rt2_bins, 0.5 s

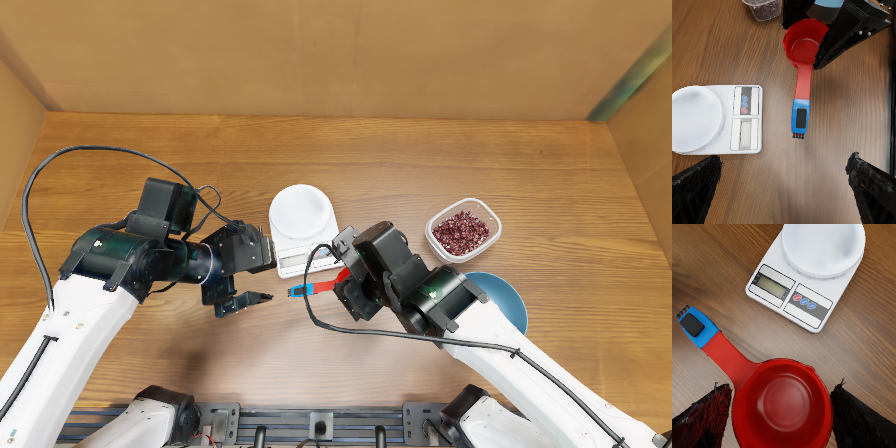R 229 -55 164, 38 37 -85, 71 -70 1, 63. L 222 99 224, 17 -63 -76, -98 -21 -5, 88. Camera 13 -18 799, 46 -1 -89, 0 -100 1

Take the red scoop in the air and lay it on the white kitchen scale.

0 201 143 127 130 121 116 101 126 178 124 124 134 228 0
